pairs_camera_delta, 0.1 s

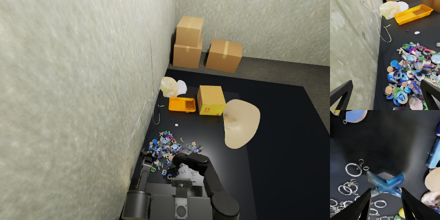R 118 535 1400, 7 58 81, -53 -66 53, 44. L -130 346 1242, 5 -47 88, 94 32 12, 99. Camera 1472, 0 -62 -79

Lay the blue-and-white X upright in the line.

R: position x=+2 y=+7 z=-5 rotation rx=-0.1 ry=+1.5 rz=+1.7 grip=-11
